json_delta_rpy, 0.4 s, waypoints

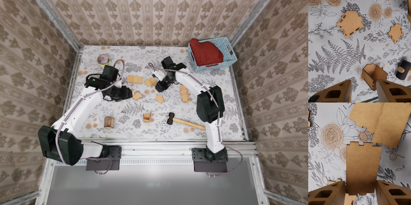R 408 -15 47, 0 41 -91, 77 -58 -26, 31. L 301 167 147, 16 -40 -91, 14 -90 42, 27. Camera 23 21 850, 33 0 -94, 2 -100 1

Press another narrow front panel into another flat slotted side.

{"right": {"position": {"x": -54.0, "y": 10.0, "z": 65.8}, "rotation": {"roll": 11.8, "pitch": -22.1, "yaw": 28.6}, "grip": 0.22}, "left": {"position": {"x": 18.1, "y": -88.9, "z": 23.3}, "rotation": {"roll": -16.6, "pitch": -0.7, "yaw": 0.1}, "grip": 0.30}}
